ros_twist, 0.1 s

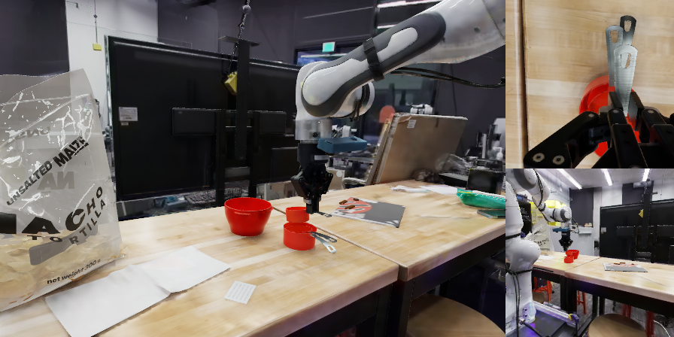R 460 60 113, -7 -2 -100, -1 100 -2, 14. Camera -7 616 330, 78 -60 -17, -60 -80 4

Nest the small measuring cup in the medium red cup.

twist: {linear: {x: -0.004, y: 0.000, z: -0.019}, angular: {x: 0.00, y: 0.00, z: 0.00}}
gripper: {position: 0.000}
